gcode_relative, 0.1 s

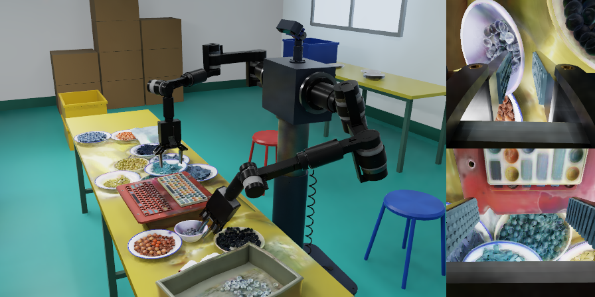R 530 -145 144, 0 -1 -100, 99 12 0, 83. L 523 318 59, 29 -46 -84, -40 74 -54, 22. Camera 945 1677 899, -32 -88 -34, -94 34 0

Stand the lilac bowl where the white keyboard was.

T1 G91 G1 X0.0 Y0.0 Z0.0 A0.0 B0.0 C0.0 S84.4
T2 G91 G1 X0.0 Y-0.4 Z-0.7 A0.0 B0.0 C0.0 S13.9
